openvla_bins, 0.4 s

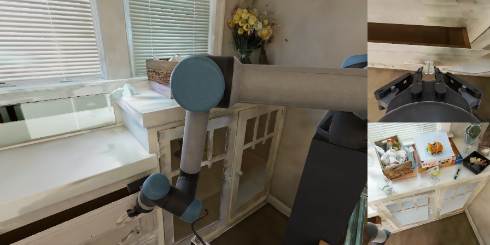R -177 362 774, -34 60 72, 79 -23 57, 30. Camera 637, 0 -93 -38

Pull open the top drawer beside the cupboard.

139 134 113 128 128 128 60
